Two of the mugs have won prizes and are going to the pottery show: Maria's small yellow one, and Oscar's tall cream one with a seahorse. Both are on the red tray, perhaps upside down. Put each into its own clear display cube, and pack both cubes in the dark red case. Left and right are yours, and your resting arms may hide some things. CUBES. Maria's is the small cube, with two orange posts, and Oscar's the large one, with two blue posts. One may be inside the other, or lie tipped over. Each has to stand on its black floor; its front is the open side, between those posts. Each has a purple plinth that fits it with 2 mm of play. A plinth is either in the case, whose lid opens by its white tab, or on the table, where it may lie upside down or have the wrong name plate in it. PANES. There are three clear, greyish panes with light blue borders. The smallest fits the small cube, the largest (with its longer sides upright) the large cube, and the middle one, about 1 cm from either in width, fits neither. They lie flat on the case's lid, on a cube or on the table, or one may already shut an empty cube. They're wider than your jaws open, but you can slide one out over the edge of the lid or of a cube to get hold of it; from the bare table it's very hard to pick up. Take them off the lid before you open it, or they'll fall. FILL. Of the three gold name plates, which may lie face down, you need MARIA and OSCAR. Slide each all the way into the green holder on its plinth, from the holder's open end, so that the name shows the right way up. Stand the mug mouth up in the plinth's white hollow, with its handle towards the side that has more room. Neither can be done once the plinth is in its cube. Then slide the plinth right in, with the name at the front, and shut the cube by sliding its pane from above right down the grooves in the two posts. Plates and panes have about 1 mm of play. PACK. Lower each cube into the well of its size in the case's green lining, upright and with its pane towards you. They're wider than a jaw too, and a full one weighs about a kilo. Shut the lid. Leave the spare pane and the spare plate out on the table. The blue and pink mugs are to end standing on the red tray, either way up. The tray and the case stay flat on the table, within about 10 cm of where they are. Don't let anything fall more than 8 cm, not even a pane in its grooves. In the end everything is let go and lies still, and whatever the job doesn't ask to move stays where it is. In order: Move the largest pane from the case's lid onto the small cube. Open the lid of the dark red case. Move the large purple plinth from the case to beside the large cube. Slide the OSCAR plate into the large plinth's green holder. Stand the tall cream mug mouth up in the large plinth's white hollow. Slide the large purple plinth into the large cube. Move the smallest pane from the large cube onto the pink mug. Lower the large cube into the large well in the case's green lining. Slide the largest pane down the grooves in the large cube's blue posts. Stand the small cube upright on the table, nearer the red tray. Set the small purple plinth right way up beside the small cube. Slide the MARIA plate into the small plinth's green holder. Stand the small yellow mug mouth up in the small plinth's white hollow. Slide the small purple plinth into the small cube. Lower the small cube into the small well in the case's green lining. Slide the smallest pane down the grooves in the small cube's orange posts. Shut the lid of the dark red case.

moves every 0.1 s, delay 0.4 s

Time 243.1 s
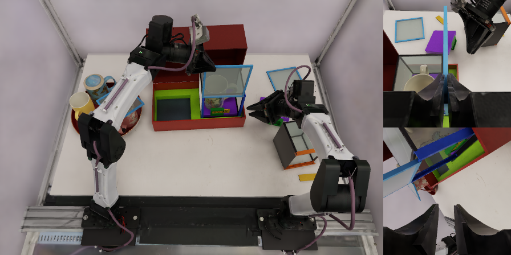C561 R550700380445562555538578450023 L517660398597524506506499400006

L502512503499499502495
L502515504499498502495
L502514504498498502495
L500500500500500500495
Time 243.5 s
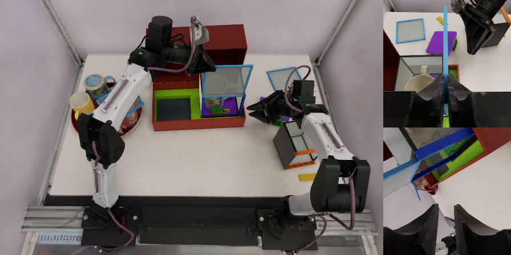C561 R550700380445562555538578450023 L517660397597524506506500400006

hold
hold
hold
L501503501
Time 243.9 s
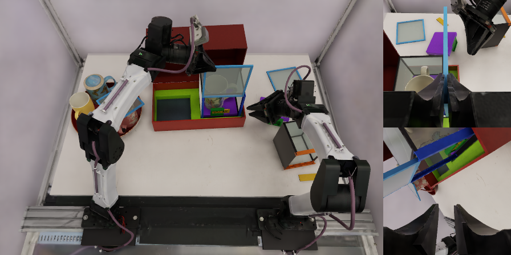C561 R550700380445563555538578450023 L518660397597523506506500400006

L501505503498500501495
L500508505
L500509506497501502495
L501508506497501501495
L501508507
L502508506
L504508505
L507507505
L509506505499500501495
L509506506
